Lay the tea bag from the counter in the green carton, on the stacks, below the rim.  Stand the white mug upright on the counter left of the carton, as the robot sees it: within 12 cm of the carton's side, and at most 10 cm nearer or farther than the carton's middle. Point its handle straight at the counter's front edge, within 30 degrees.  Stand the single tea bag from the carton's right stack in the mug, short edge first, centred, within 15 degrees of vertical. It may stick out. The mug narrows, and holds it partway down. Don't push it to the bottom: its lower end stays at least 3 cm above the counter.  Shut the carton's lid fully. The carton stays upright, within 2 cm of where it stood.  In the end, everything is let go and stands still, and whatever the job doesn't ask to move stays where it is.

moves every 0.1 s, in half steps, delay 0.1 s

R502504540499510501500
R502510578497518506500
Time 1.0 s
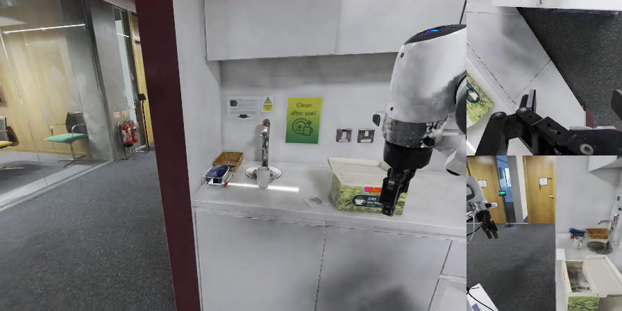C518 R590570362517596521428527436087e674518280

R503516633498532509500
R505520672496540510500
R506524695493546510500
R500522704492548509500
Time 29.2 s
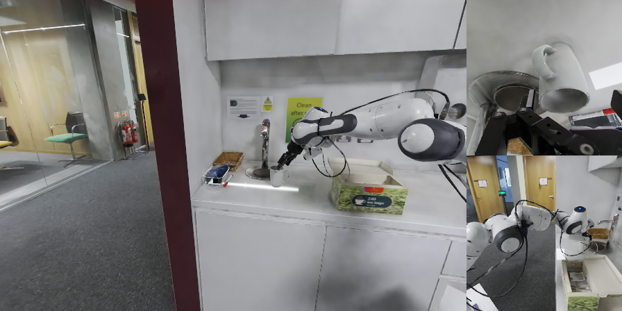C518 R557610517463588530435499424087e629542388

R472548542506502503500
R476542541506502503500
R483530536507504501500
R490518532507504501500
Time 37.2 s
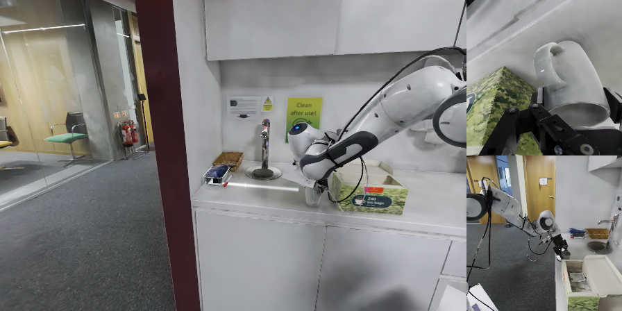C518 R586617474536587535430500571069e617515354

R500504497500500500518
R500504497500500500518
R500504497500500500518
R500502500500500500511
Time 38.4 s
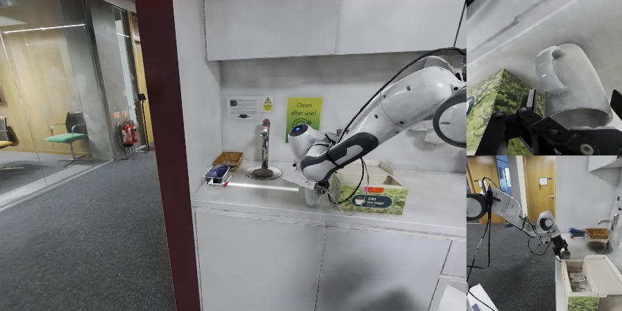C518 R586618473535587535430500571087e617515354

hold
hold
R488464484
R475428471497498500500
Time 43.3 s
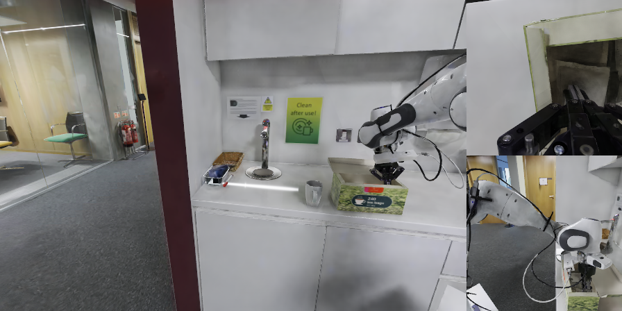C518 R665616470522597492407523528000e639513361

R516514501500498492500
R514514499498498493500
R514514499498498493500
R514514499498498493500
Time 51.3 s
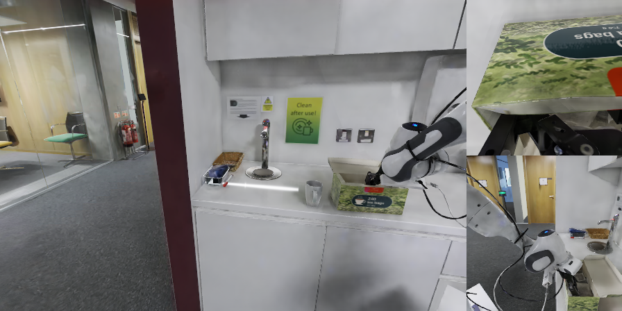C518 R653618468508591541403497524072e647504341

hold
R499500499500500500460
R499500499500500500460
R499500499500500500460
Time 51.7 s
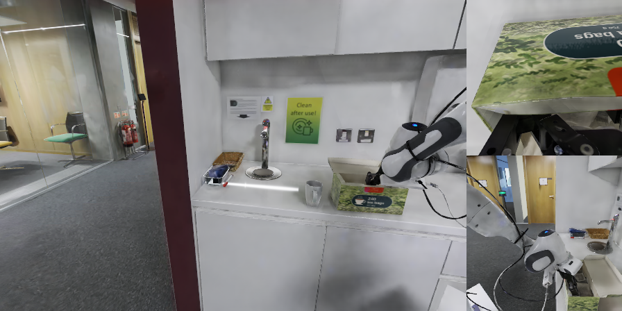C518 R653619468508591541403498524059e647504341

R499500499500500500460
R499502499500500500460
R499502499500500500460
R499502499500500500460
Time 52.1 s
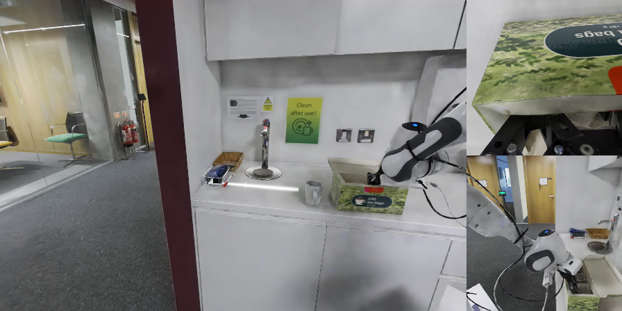C518 R654618468508591542403498524053e647504341

hold
hold
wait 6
R495462493
R494424486
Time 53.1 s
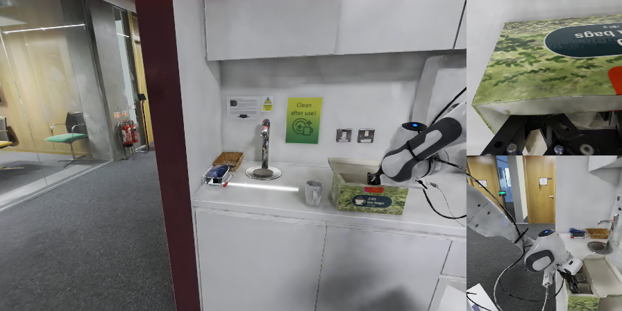C518 R653618468508591542403498524053e648504340

R482386484495506509490
R477358481491512516490
R465372482483526533490
R452402481474538549490
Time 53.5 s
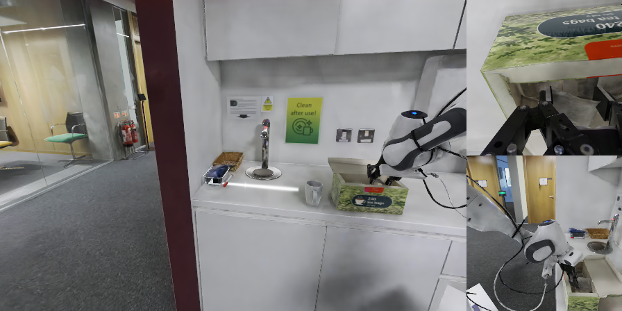C518 R651604467507592538405495529053e650503335

R440436486467546559490
R433458493463550564490
R432466500462550565490
R432468509462552565490
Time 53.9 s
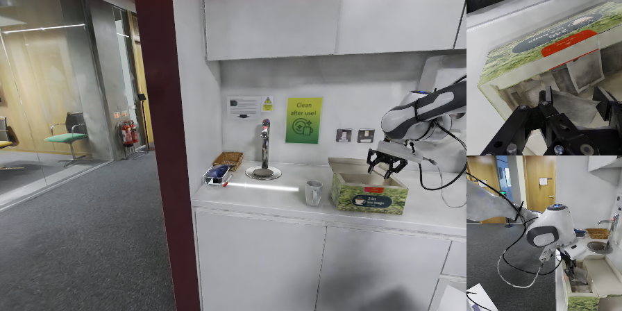C518 R643597463486596523420475554053e651503333

R433466511463552564490
R433464514463552564490
R430460514465552565490
R431458513463552567490
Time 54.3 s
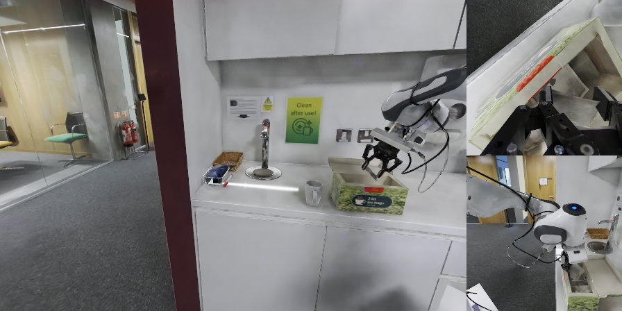C518 R635594463461591513448467579053e649504339

R433456511463552567490
R435454511465552568490
R435450511466552567490
R435448511466552567490
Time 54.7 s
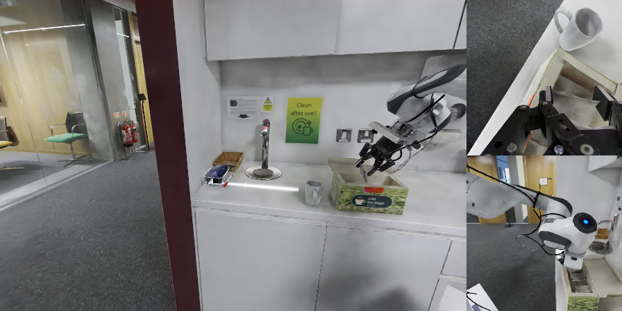C518 R626591464438578511482473595053e648505342

R435448509465552568490
R435448503466554569490
R443454500470546562490
R455456496477540555490
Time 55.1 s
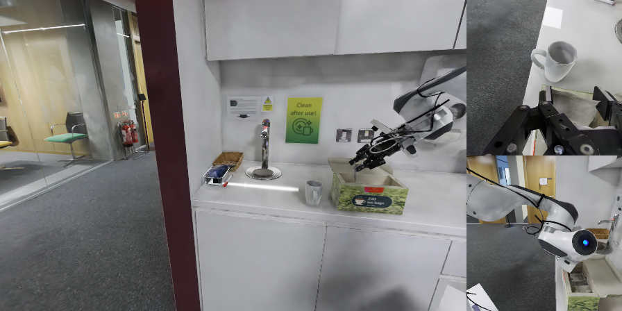C518 R617587466422560518515490598053e648505343

R470458494486526539490
R480458492495516526490
R487458493501508517490
R490458496503506514490
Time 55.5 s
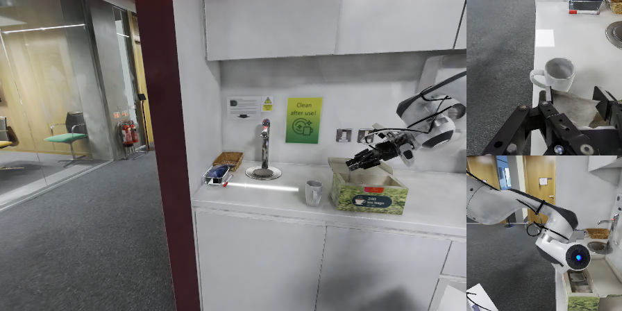C518 R614587465417552521525500597053e649505343

R490460496505504513490
R491462498505504513490
R493468496505502510490
R494478495505500507490
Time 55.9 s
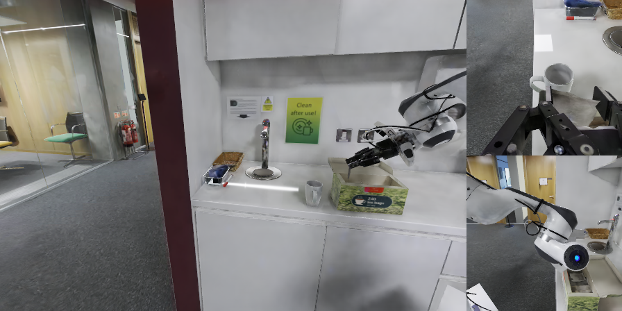C518 R613583465416549524527500596053e649504341

R497490494
R498498496
hold
R499504501
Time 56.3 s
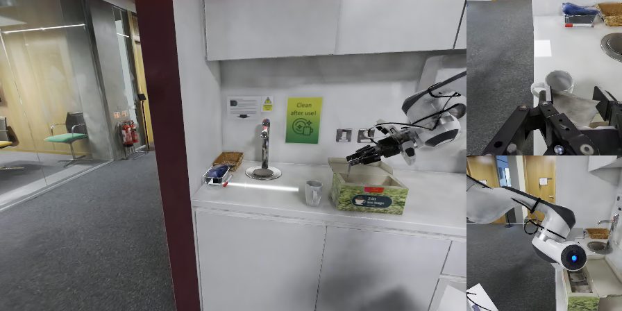C518 R613581464415547524527499596053e650504340

R500504503
R500504503
R502504504
R502504504
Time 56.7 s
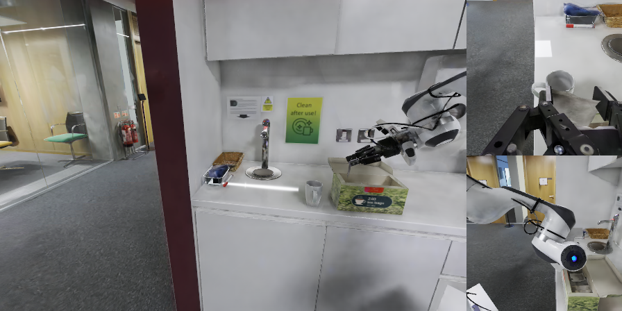C518 R613581464415547524527499596053e650504340

R502504504
R502504504
R502504504
R499502504
R499500504
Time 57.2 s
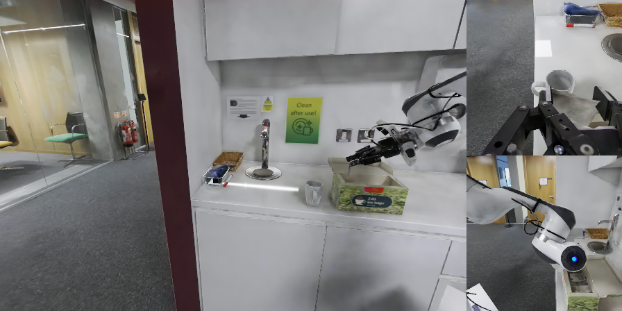C518 R613582464415547524526499596053e650504340

R499498504
R499498504
R500498503
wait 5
R461500513
R420502525
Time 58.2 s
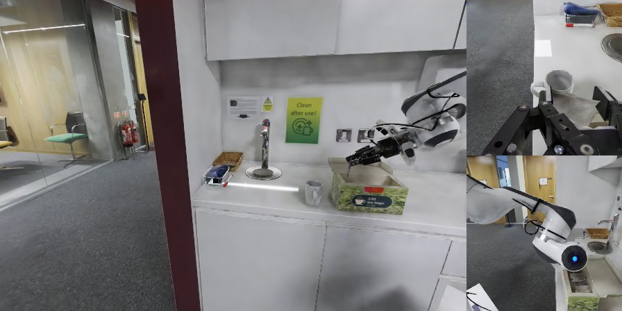C518 R612582465415546524526499596053e649504341

R376504538
R348512551
R363526548496504496490
R392536544496504496490
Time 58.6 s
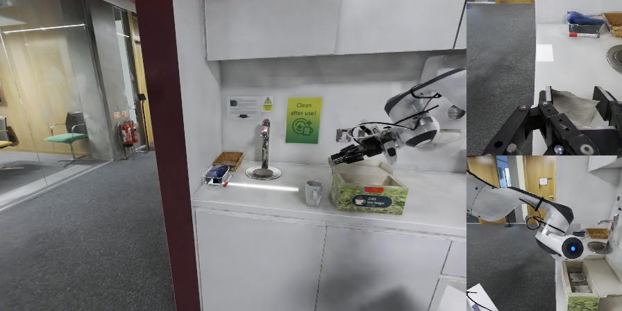C518 R592581469414545523524498597053e645505344

R435550535496506496490
R467558530497506497490
R488554522499506499490
R496548516
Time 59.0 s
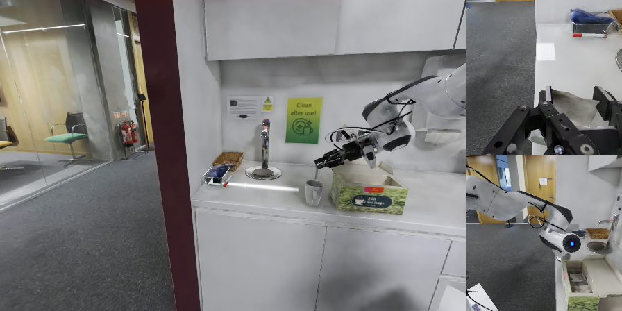C518 R583589473414546522525500597053e639507350

R499530510
R502514507
R502504507
R502498504
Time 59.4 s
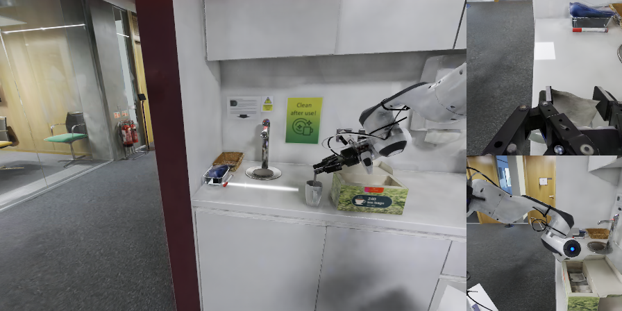C518 R583593473414546522525501597053e638509352

R502498504
R502500504
hold
hold
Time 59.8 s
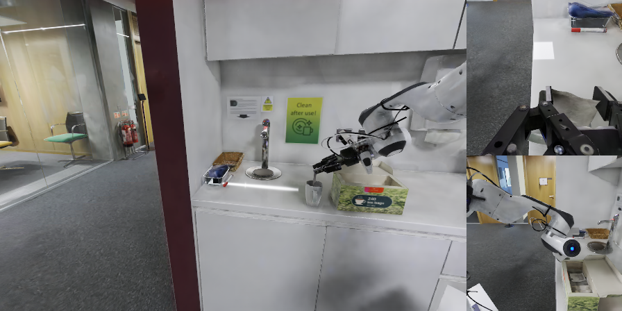C518 R583593474415547523526500597053e638509352

R504498498
R504496498
R503496497
R501496496
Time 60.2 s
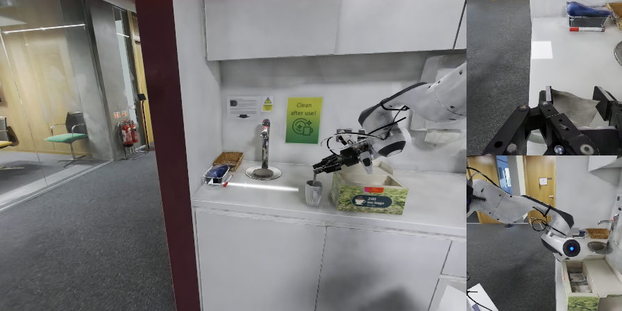C518 R583594474415547524527499596053e638509353

R498496496
R498496496
R500498494
R501500496
R501502496
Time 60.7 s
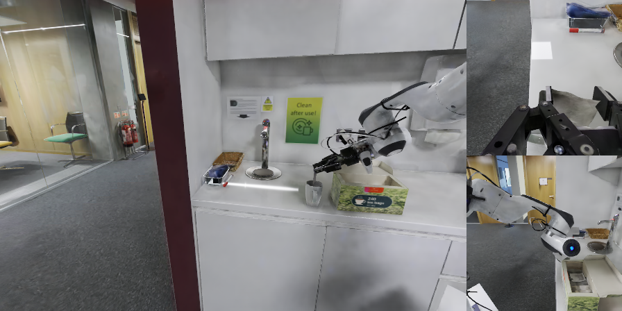C518 R583593474415546524526499596053e638509352

R501502496
R501502496
R501502496
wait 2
R500506500
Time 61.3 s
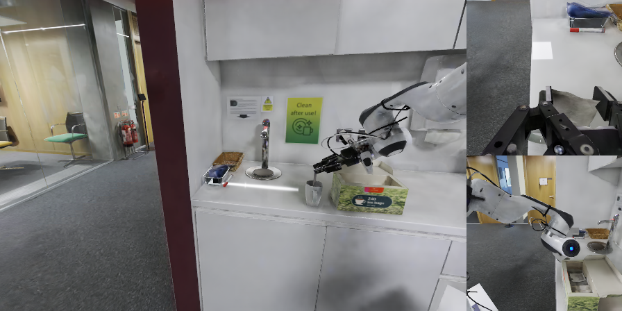C518 R583593474415546524527499596053e638508352

R500512500
R500514500
R500518503
R499520504
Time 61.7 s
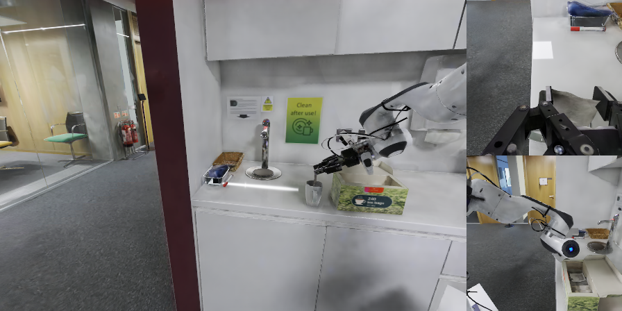C518 R583594473415547524526500596053e638508352

R497520506
R499524507
R498528509
R498528509
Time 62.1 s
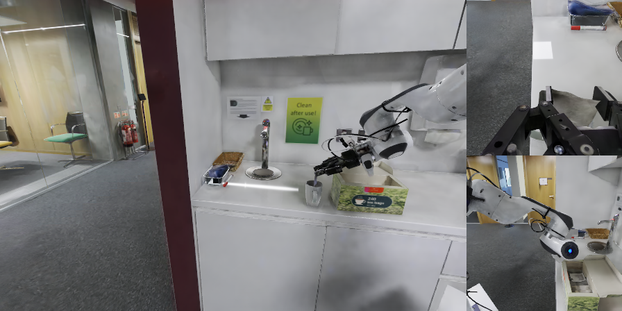C518 R584596473415546524527499596053e638509352

R496532510
R496532510
R496530510
R498530511
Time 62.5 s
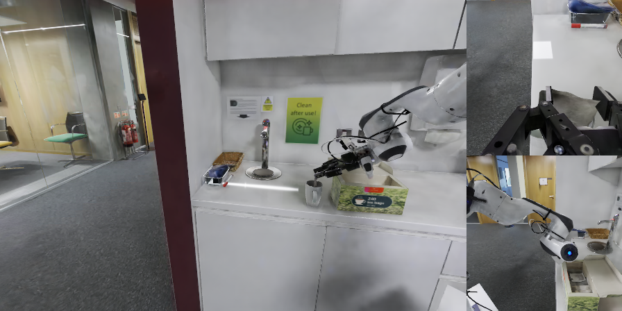C518 R583598472415546524527499596053e638509353

R498532511
R498530511
R496530510
R496532510
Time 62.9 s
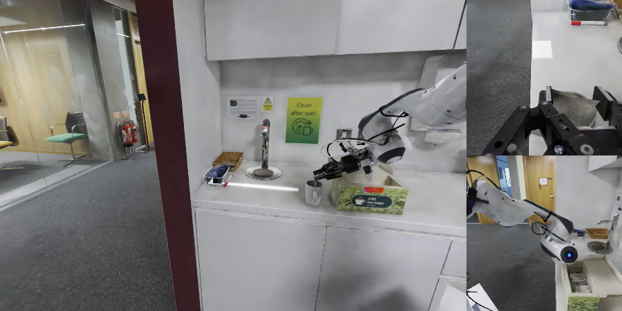C518 R584601473415547524527499596053e637510354

R496530510
R498530509
R498530509
R498528509
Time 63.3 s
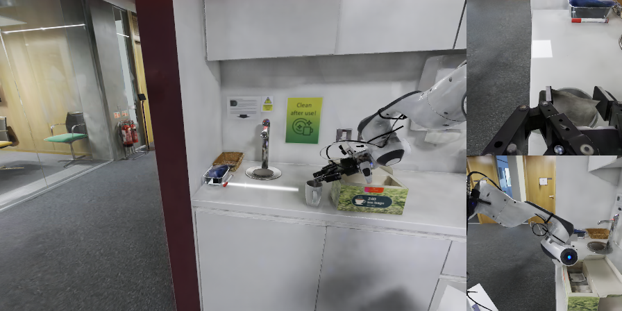C518 R584603473415547524527499596053e636510355

R496524510
R495520509
R495516509
R495512509
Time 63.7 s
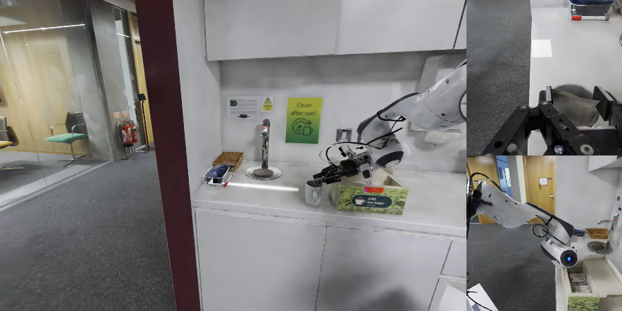C518 R584605473415547524527499596053e636511356

R498512509
R498512509
R498510509
R496508507
R496502507
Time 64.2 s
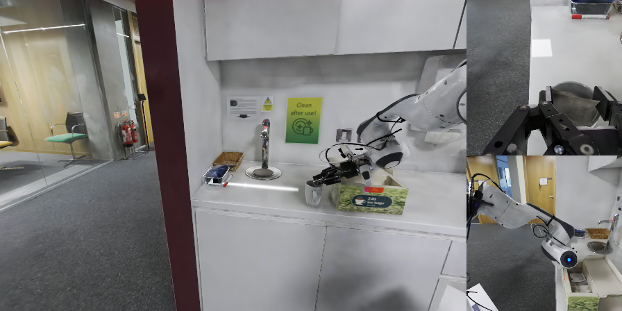C518 R584607473415547524527499596053e636511357

R496498507
R499496504
R500494503
R501496501
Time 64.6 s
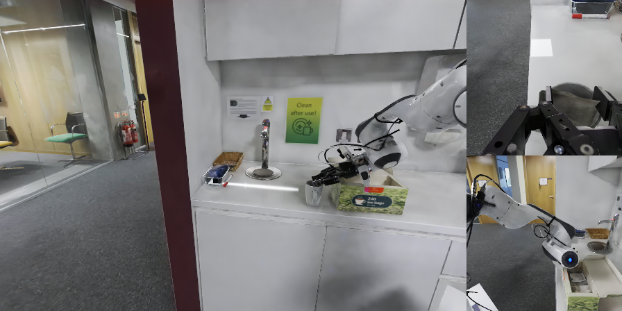C518 R583607474415547524526499596053e635512358

hold
hold
hold
hold
R500500497499500499535
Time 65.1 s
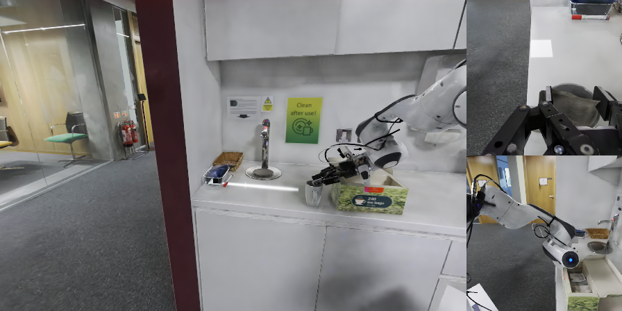C518 R583606474415547524526499596053e635512358

R500500497499500499535
R500500497499500499535
R500500497499500499527
R500500497499500499517
